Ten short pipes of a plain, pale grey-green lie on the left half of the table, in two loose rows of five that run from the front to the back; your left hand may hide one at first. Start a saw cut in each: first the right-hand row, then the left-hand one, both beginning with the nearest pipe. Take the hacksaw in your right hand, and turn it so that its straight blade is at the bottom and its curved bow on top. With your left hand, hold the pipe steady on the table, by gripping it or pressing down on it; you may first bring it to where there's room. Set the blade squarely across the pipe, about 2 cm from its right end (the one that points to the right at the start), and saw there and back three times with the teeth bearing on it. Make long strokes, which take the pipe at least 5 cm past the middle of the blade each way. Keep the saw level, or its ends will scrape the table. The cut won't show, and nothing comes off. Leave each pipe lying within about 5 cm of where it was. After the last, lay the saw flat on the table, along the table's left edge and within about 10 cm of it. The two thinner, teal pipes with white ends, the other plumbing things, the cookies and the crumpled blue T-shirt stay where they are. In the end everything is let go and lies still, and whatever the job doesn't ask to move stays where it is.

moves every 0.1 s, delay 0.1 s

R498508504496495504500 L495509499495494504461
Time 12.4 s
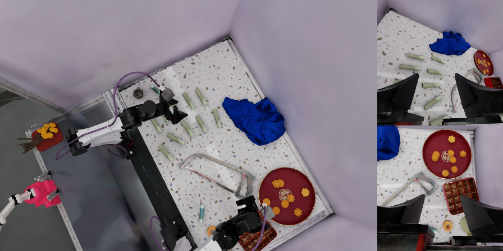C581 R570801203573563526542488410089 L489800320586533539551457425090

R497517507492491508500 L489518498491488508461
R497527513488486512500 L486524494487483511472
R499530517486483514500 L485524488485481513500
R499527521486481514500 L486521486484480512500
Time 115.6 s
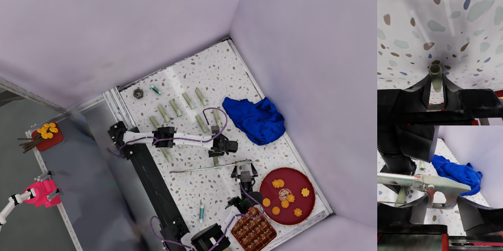C581 R564830257492513599596473511070 L532862267502600500599499514025

R500515501 L501503500
R500513501 L501503500
R500507500 L501503500
L500503500
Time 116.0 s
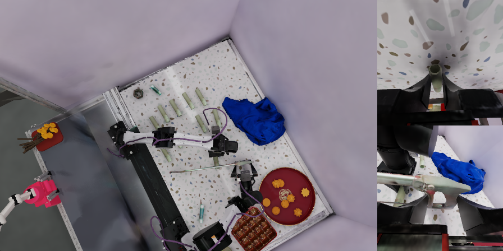C581 R565834257492515599596474512070 L532862267502600500599498514025

R499498500 L500503500
R499498500 L500503500
L500503500
L500503500
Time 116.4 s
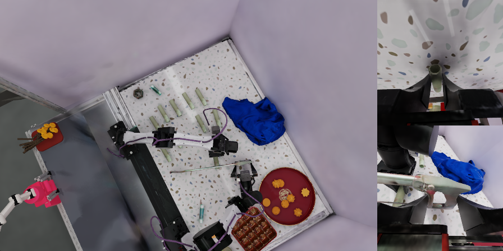C581 R565834258492515599596473512070 L532862267502600500599498514025

L500503500
R498503500501499499490 L500503500
R497507499501499498490 L500503500
R497511499 L500503500
R497516499500500500490 L500503500
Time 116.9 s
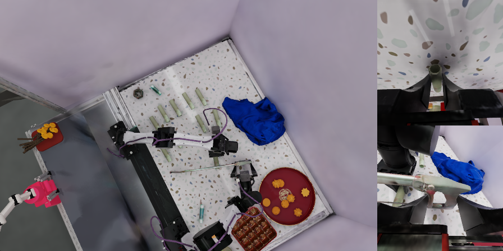C581 R564834257492514599595472512070 L532862267502600500599498514025

R498517499498500500490 L500503500
R499516499 L500503500
R510509499498502498490 L500503500
R519507500499503496490 L500503500
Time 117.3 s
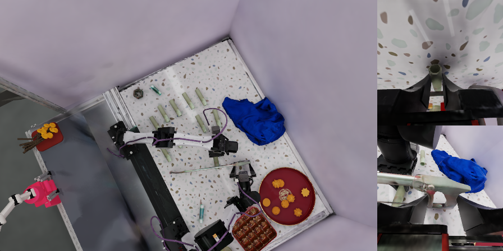C581 R564837257492514599595472512070 L532862267502600500599498514025

R533507502499502496490 L500503500
R546507504498502497490 L500503500
R553508503498503497490 L500503500
R557508500497505497490 L500503500
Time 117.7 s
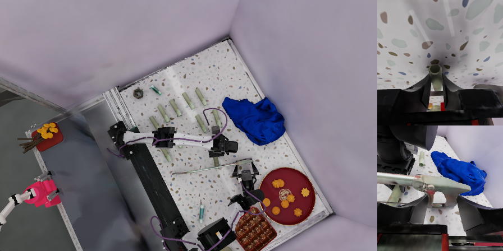C581 R569837259489513599595471514070 L532862267502600500599498514025

R555508499497504496490 L500503500
R551508501497503496490 L500503500
R552507502497503495490 L500503500
R554506501498504494490 L500503501
